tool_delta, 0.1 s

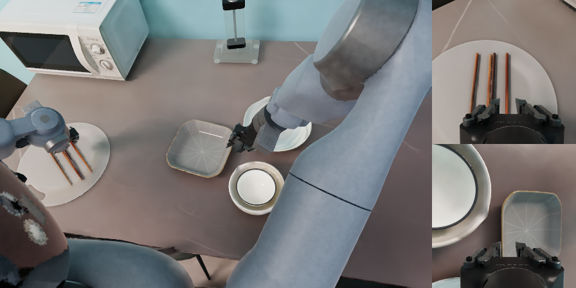R -38 775 481, -49 85 19, -79 -53 31, 25. L -577 786 539, -34 85 39, 76 0 65, 27. Camera 858, -9 84 54, 99 11 0

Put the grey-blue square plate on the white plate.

R500495514500500500501 L500500500500500500501
